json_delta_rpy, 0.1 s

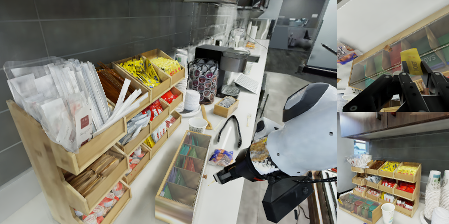R 420 212 154, 49 -28 -82, 49 87 0, 24. Camera 376 625 559, 42 -77 -48, -87 -50 5

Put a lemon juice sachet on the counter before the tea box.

{"arm": {"position": {"x": 0.0, "y": -0.6, "z": -7.4}, "grip": 0.00}}
